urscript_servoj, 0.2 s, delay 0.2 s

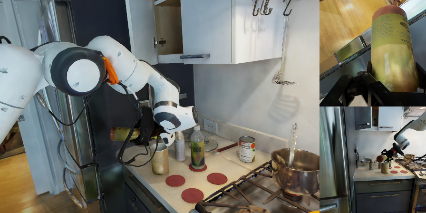R joints -25 40 18 -93 53 98 -4, 623 127 203, -14 92 -36, 59 37 72, 63. Camera -1 -569 565, 75 62 -25, 62 -78 -9
servoj([-0.4330, 0.7026, 0.3223, -1.6280, 0.9314, 1.7041, -0.0612])
rq_move(74)

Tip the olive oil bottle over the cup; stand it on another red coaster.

servoj([-0.3391, 0.5124, 0.2768, -1.8104, 0.7774, 1.9968, -0.1583])
rq_move(191)
